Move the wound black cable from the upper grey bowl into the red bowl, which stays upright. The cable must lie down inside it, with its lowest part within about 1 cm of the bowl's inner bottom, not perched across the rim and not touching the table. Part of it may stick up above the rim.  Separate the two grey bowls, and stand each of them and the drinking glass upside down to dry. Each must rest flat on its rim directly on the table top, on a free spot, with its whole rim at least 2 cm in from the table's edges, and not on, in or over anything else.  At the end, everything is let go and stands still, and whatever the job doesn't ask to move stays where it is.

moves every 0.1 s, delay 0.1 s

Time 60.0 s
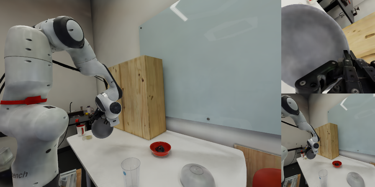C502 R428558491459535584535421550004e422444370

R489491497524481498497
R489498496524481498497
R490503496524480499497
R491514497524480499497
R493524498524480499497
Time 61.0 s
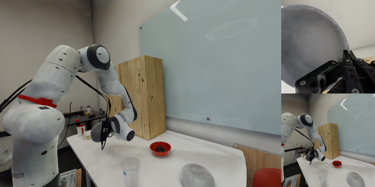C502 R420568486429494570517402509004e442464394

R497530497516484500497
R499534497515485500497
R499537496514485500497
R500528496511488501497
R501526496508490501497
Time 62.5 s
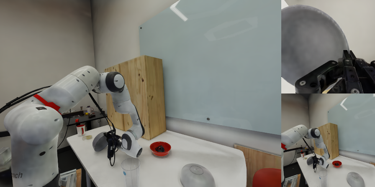C502 R422589484419482556515402490004e455490408

R511523487498495496497
R510522488498495496497
R509522488498495496497
R508522489498495496497
R507522489497495496497
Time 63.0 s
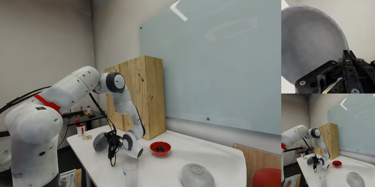C502 R423590483419482555515402490004e456491408

R507521490497495496497
R507521490497495496497
R506521490497495496497
R506521490497495496497
R517520486496495493514
R527518483494495491511
R528519482492496488511
R522513484492496489500
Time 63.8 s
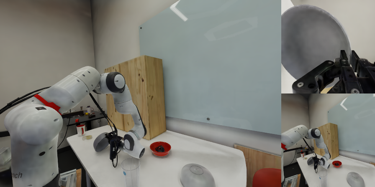C502 R427593482418487556511401492014e456491407

R514507487492495489500
R509506488490494487500
R510509485488495486509
R513513482487495484508
R512517481487495484519
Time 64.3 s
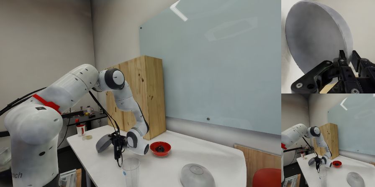C502 R433595480417499556500400498021e456487406

R509513483487495486511
R507517485487496485525
R503516487488496486516
R500516489489495488532
R498516490489495489524
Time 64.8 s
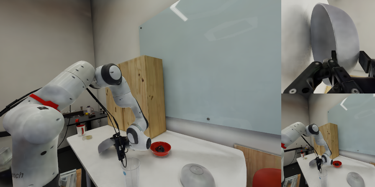C502 R437603477419518556483402508049e452482405

R499519490489496490531
R501521489490496490522
R504520489491496491517
R506518489491496492508
R510516488491496491500
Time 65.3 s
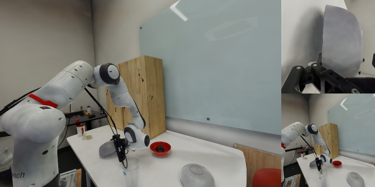C502 R437611476422532553472405516086e449481407

R512516486490496490500
R516512483490496490500
R518507482490496490500
R522501480491497492500
R524496479492497494500
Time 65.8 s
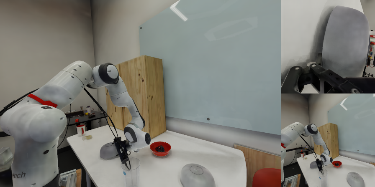C502 R442617472425544550462410522087e448481407

R527488478494497496500
R528483477495497497500
R527469478496498498500
R525456478496498500500
R521439480497498501500
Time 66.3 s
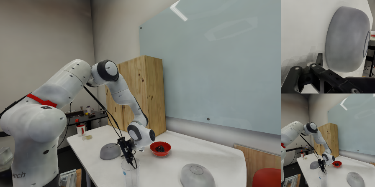C502 R452616466428550548457413525087e448478404

R517427482497498502500
R509440486498498502500
R502458488497498501500
R497477489497498502500
R495489489496497502500
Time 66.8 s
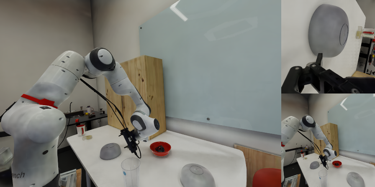C502 R459598464428550549457413525087e447468396

R496495490496497502500
R497495491496497501500
R499494494498498501500
R501493497
R501494499
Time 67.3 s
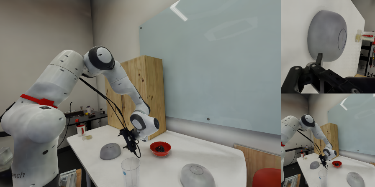C502 R457598462427550546458413527087e446466395

R501496500
hold
hold
R499502500
R499502500
